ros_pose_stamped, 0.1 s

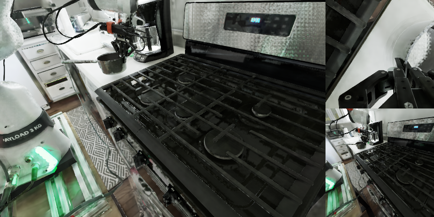R 442 278 86, -22 17 -96, -53 80 26, 7. Camera 114 -512 377, 44 67 -60, 78 -62 -13
pose: {position: {x: 0.4415, y: 0.2779, z: 0.0859}, orientation: {x: 0.291, y: -0.946, z: -0.113, w: 0.083}}
gripper: {position: 0.0067}

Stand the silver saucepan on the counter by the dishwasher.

pose: {position: {x: 0.4433, y: 0.2820, z: 0.0633}, orientation: {x: 0.287, y: -0.949, z: -0.114, w: 0.063}}
gripper: {position: 0.0000}
